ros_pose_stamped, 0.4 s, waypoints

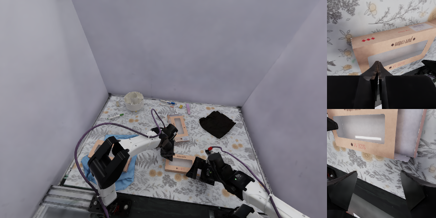R 166 -104 63, 36 48 -80, -1 -86 -52, 84. L 248 23 50, 8 -36 -93, -3 -93 36, 0. Camera -42 64 805, 66 4 -75, 10 -99 3
right_pose: {position: {x: 0.1655, y: -0.1036, z: 0.0627}, orientation: {x: -0.947, y: 0.055, z: -0.176, w: 0.263}}
right_gripper: {position: 0.0841}
left_pose: {position: {x: 0.2483, y: 0.0227, z: 0.0500}, orientation: {x: 0.982, y: -0.008, z: 0.045, w: 0.185}}
left_gripper: {position: 0.0000}

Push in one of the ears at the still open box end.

right_pose: {position: {x: 0.2148, y: -0.0987, z: 0.0615}, orientation: {x: -0.941, y: 0.059, z: -0.192, w: 0.273}}
right_gripper: {position: 0.0844}
left_pose: {position: {x: 0.2439, y: 0.0354, z: 0.0379}, orientation: {x: 0.986, y: -0.006, z: 0.042, w: 0.163}}
